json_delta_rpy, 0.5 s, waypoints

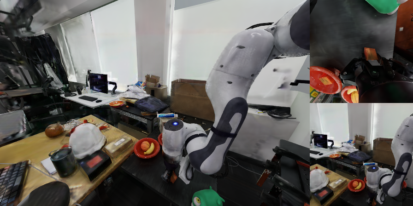R 521 233 19, 2 -11 -99, -18 98 -11, 48. Camera 324 527 565, 70 -62 -36, -66 -75 1

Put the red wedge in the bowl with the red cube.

{"arm": {"position": {"x": -1.0, "y": 0.0, "z": -1.6}, "rotation": {"roll": -0.3, "pitch": -0.2, "yaw": -1.4}, "grip": 0.01}}
